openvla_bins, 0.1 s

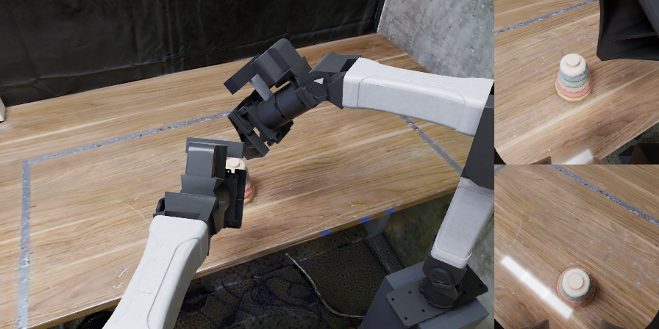R 20 -35 813, -55 27 79, 54 -61 58, 58. L -50 94 753, 11 -7 99, 99 10 -10, 46. Camera 746, 0 -69 -72

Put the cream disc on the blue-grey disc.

128 128 128 128 128 128 198 128 128 128 128 128 128 160
